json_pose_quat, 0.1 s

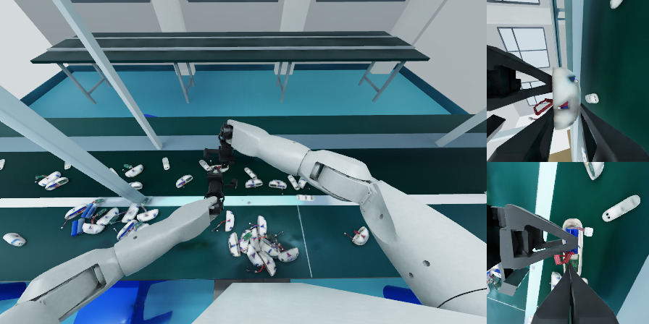R 597 156 142, -18 20 -96, 97 21 -14, 0. L 582 199 121, 97 8 -21, -22 6 -97, 37. Base. Head 0 54. Camera 160 59 791, 58 0 -81, 0 -100 0
{"right": {"position": [0.597, 0.156, 0.142], "rotation": [0.135, -0.626, -0.767, -0.020], "gripper": 0.000}, "left": {"position": [0.582, 0.199, 0.121], "rotation": [0.479, -0.553, 0.549, -0.406], "gripper": 0.037}, "base": [0.000, 0.000, 0.000], "head": [0.000, 0.949]}

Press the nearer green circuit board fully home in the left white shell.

{"right": {"position": [0.598, 0.155, 0.138], "rotation": [0.134, -0.623, -0.771, -0.020]}, "left": {"position": [0.583, 0.198, 0.124], "rotation": [0.478, -0.550, 0.549, -0.410], "gripper": 0.000}, "head": [0.000, 0.951]}
